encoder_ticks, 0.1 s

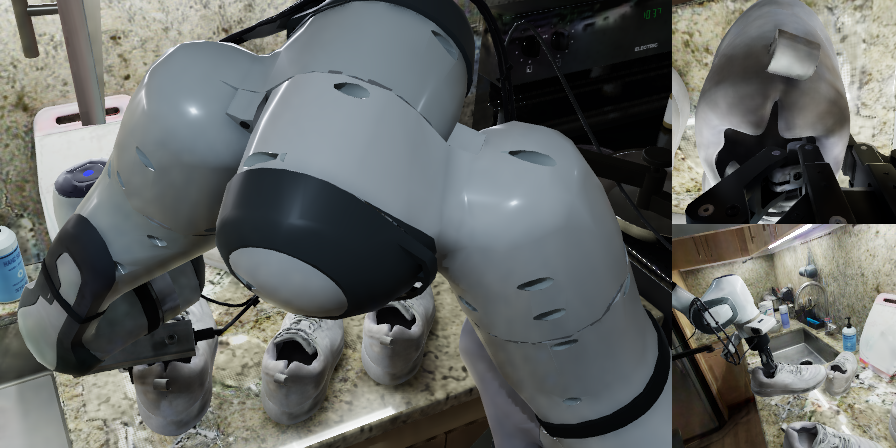R joints 73 28 -59 -134 30 153 28, 536 77 143, 15 -13 -98, 59 81 -1, 19. Camera -130 476 883, 53 -63 -57, -77 -64 0
2878,2371,1374,521,2390,3786,2364,19

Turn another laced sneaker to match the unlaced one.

2857,2445,1373,581,2426,3737,2492,0
